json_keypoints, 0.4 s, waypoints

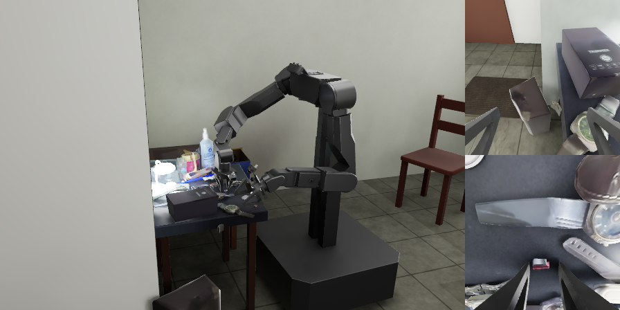R 412 -54 12, 0 1 -100, 100 9 1, 32. L 438 230 97, 92 1 -39, 0 -100 -2, 99. Camera 986 1638 832, -32 -88 -34, -94 34 0
{"right": {"points": [411.8, -55.4, 132.3, 386.3, -56.6, 12.2, 438.5, -51.6, 12.5]}, "left": {"points": [328.1, 229.5, 144.4, 438.2, 170.4, 96.0, 438.7, 289.7, 98.7]}}

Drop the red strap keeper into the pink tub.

{"right": {"points": [409.9, -54.6, 127.1, 394.6, -55.6, 7.1, 425.8, -52.9, 7.2]}, "left": {"points": [328.1, 229.5, 144.2, 438.3, 170.9, 95.9, 438.7, 289.3, 98.5]}}
